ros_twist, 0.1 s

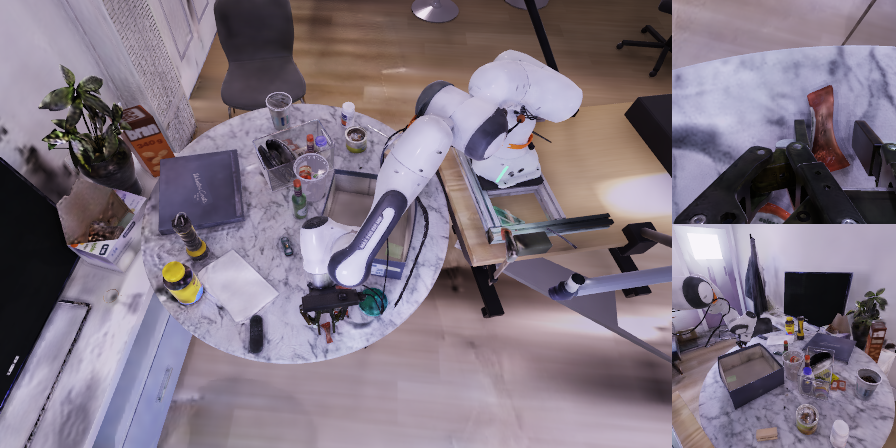R 617 454 17, -1 52 -85, 100 2 1, 38. Camera 639 800 1136, -7 -53 -85, -99 13 0

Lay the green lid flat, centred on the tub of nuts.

twist: {linear: {x: 0.000, y: -0.009, z: 0.019}, angular: {x: 0.00, y: 0.00, z: 0.00}}
gripper: {position: 0.039}
